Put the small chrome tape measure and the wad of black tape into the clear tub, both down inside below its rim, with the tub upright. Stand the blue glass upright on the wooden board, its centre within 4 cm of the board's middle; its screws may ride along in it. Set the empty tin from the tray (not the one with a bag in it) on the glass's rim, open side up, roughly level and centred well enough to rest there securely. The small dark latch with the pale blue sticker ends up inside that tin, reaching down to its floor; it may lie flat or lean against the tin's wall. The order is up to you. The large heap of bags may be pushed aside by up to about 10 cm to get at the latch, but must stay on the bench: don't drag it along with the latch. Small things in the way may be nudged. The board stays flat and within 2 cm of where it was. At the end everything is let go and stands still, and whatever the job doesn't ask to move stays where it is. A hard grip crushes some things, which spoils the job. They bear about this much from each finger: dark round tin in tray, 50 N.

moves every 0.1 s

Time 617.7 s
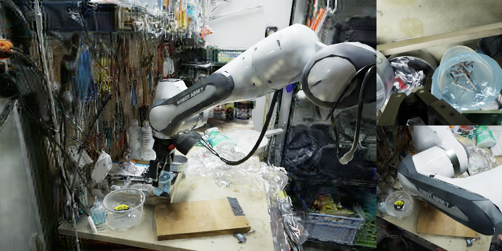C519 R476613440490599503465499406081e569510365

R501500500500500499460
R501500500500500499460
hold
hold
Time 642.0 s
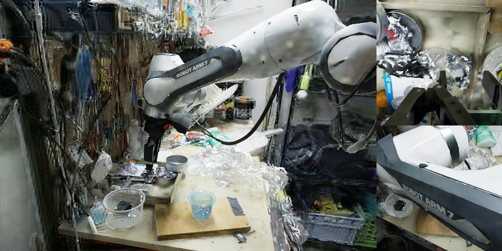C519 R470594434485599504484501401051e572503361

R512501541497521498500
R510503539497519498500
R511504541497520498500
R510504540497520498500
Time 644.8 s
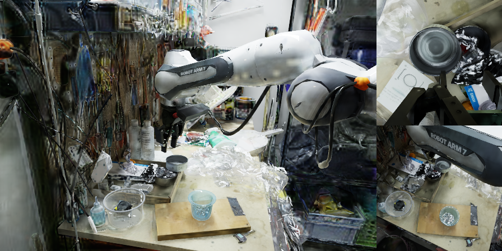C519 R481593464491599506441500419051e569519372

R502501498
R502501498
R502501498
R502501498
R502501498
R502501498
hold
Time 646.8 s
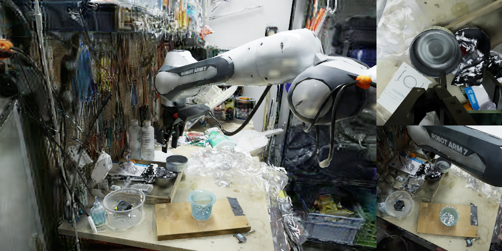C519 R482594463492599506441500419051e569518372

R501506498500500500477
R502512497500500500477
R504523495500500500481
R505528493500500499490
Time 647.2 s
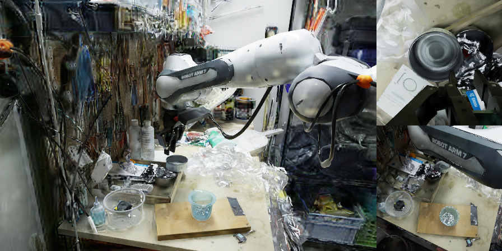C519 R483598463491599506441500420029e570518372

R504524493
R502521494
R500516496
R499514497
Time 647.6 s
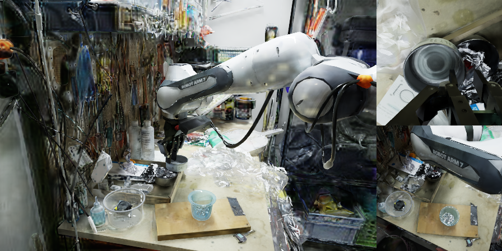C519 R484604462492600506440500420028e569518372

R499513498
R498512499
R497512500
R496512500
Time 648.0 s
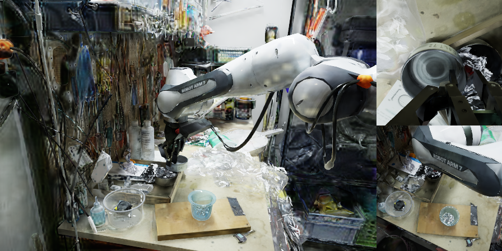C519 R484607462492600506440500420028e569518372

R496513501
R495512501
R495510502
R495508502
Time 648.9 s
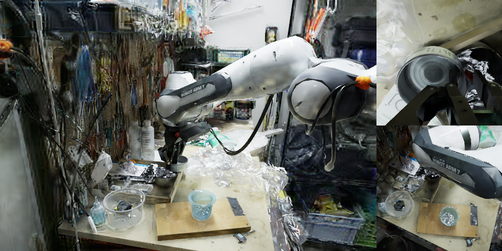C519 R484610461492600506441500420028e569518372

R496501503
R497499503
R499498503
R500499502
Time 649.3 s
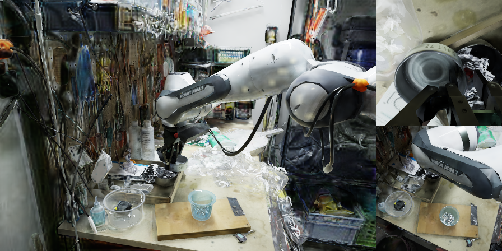C519 R483610462492599506441500419028e568520372

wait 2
R503500499
R503500499
R503499499
R503499499
R502499499
R502499499
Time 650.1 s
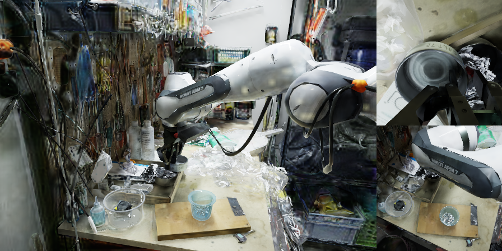C519 R483611462492599506441500419028e568520372

R501499499
hold
hold
hold
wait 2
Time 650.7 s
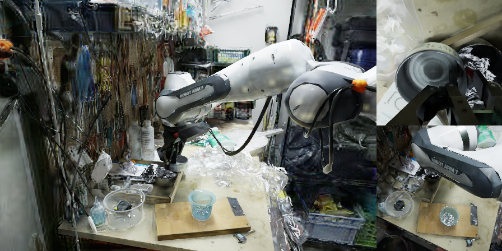C519 R483610462492600506441500419028e568520372

R501500500500500500472
R501500500500500500472
R501500500500500500475
R501500500500500500485
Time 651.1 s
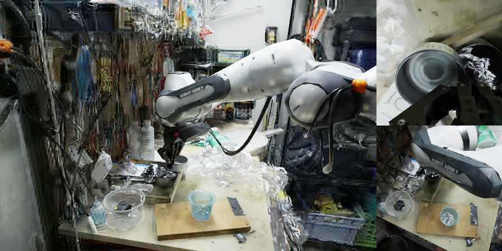C519 R483610462492600506441500419005e568520372

R501500499500500500494
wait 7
R500489499
R500478499
R500460499
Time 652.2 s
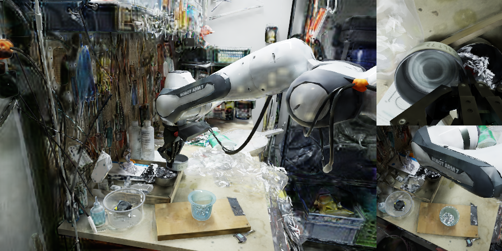C519 R483608462492599506441500419004e569519372

R501445498
R504449485
R508460472500500501496
R511475462
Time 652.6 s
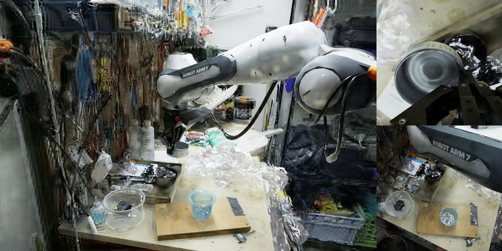C519 R484595459491599506441500419004e571512369

R514488452
R515495448
R516498446
R518498445502502501496
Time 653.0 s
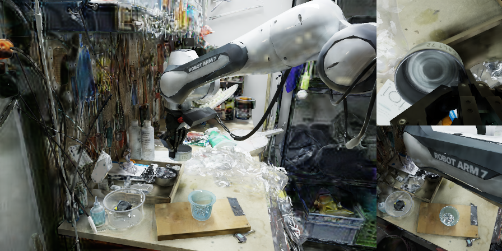C519 R487593446492600504443499418004e576501361

R518497444503502501496
R519495445503502501496
R519494445502502501496
R519494446502503502496
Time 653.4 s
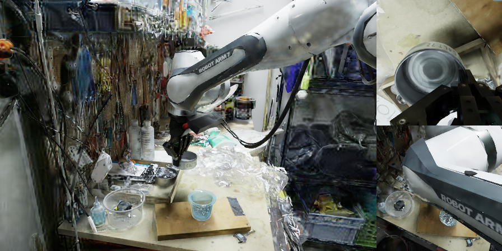C519 R491593431492600505443499418004e582491352

R518494447502503502496
R518495448503503502496
R517495448503502502496
R515495452503502502496
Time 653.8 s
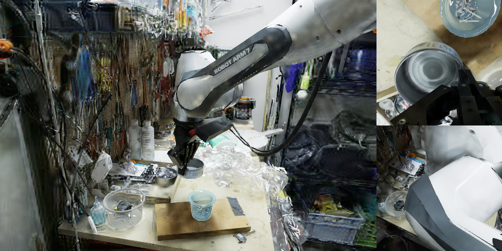C519 R495592416492600505443500418004e589484345

R512495464502502502496
R510495470502503503496
R508495476502503503496
R506496479502503502496
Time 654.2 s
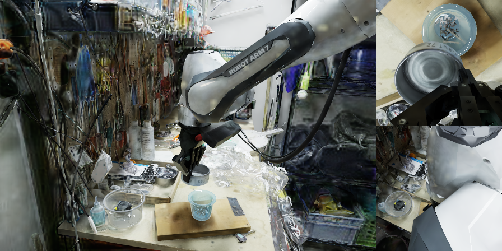C519 R499592407492600505443499418004e594481340

R504496481502503502496
R502496484503502502496
R501496487503502502496
R500496489503502502496
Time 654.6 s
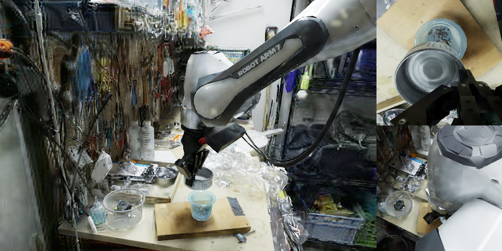C519 R501592402492600506443500418004e597479337

R500496490502503503496
R499495491502503503496
R499495491502503503496
R498495493502502502496
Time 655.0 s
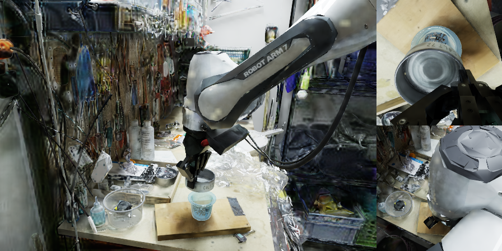C519 R502591399491599506443500418004e598478336

R496496496502502502496
R496496498502502502496
R495497500502503502496
R495497501502503502496
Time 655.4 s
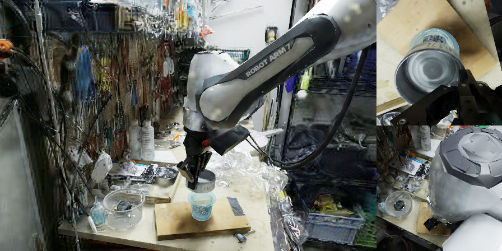C519 R502591398491599506442500418004e599478335

R495497501502503502496
R496497500
R498498500
hold
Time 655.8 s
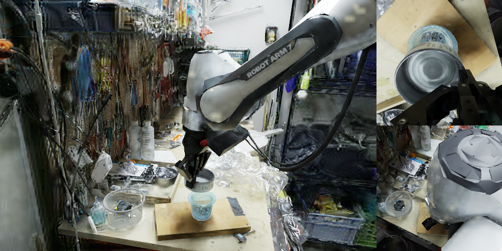C519 R501590398490599508441500419004e599478335

hold
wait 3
R502507499
R505513497
R506517496
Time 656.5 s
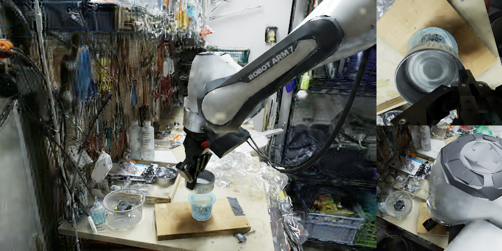C519 R502592398490599508441500420004e599478335

R506518496
R504514497
R502512499
R500511500
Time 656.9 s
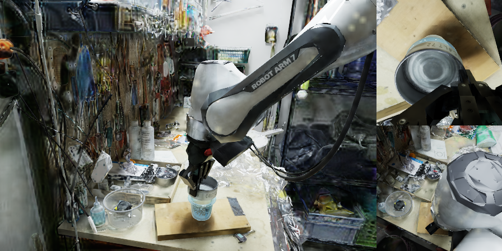C519 R504596396490599508441500420004e599478335

R499512500
R499511501
R498511502
R497511502
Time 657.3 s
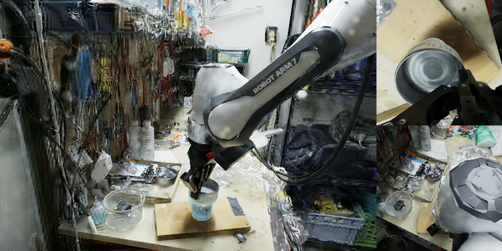C519 R504598396489599508441500420004e599478335

R496510503
R496509503
R496507503
R496506503
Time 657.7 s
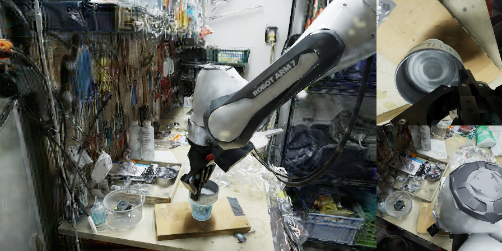C519 R504599396489599508441500420004e599478335

R496505503
R496505503
R496505503
R496504503
R496502503
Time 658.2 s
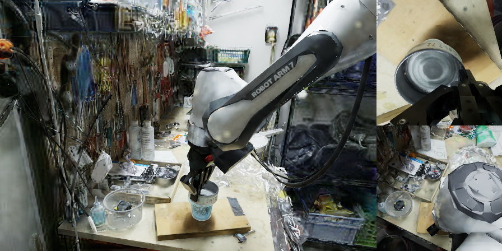C519 R504599396489599508441500420004e598478335

R497502502
R498502501
R499502501
R500502500
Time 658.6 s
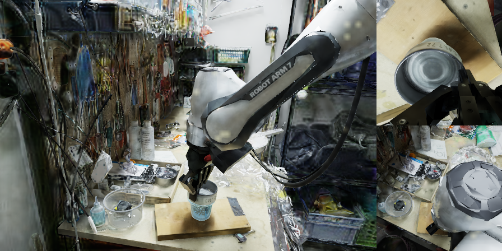C519 R503599397489599508440500420004e598478336

R500502500
R500502500499499500540
R500502500499499500540
R500502500500499500540
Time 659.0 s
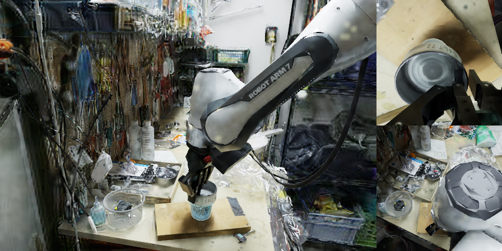C519 R503600397490599508441500420020e597479336

R500499500500499500539
R500496500500499501530
R500495500500499501522
R501495499500500501513
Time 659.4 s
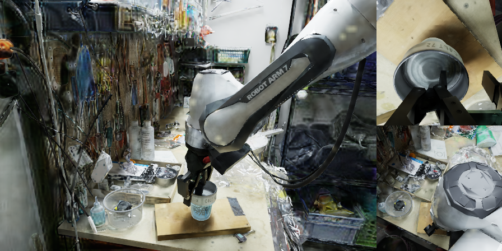C519 R503601397490599508441500419052e597479336

R502496499
R502497498
R503497498
R503497498
R503498498
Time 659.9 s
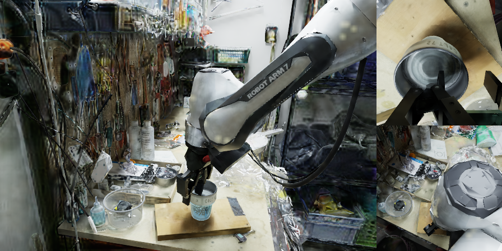C519 R502600397489599508441500419055e597479336

R503500498
R503501498
R503501498
R504487498499494499500
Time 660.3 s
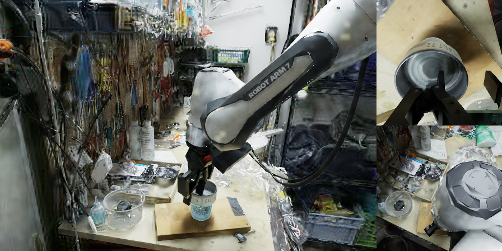C519 R503600397489599508441500419055e598478336

R504473497499489498500
R517466494499485497500
R529464492499482496500
R532470492499483496500
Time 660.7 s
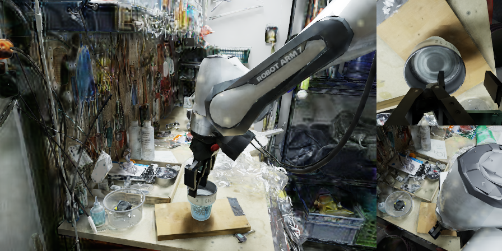C519 R507592396490599506453501411055e603477333

R541483490499483496500
R546495489499483496500
R551503488499483496500
R552509487498482496500
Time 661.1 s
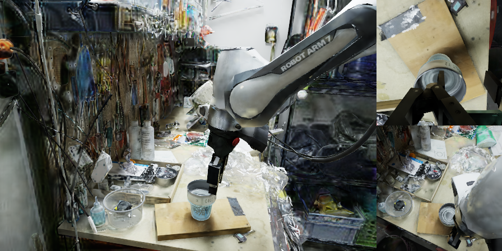C519 R519590394492600504470502405055e612475328

R551513488498482496500
R549515488499482496500
R544522489499482496500
R539528491500481496500
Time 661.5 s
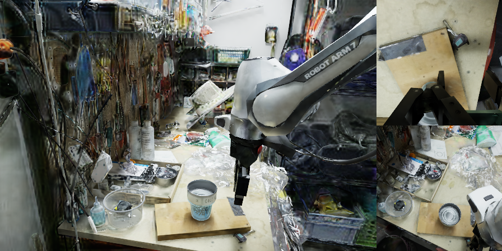C519 R533595390496600500488500401055e618474325

R533530495501482497500
R523524499501486498500
R517522502502488498500
R512520504502490498500
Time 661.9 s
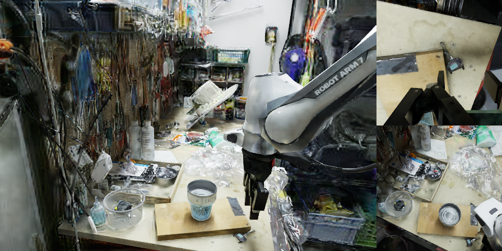C519 R541603387497600498501498400055e619474325

R509519505503491498500
R507519506502492498500
R505518507502492498500
R504516508502493498500
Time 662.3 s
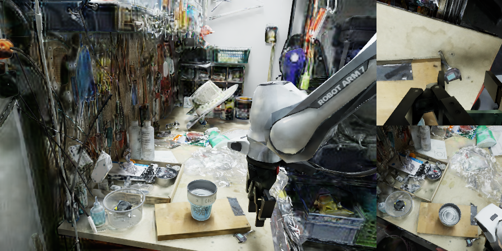C519 R544607386498600498509498400055e619474325

R503515509502494498500
R502514509502495498500
R502513508502495498500
R501513508502495498500
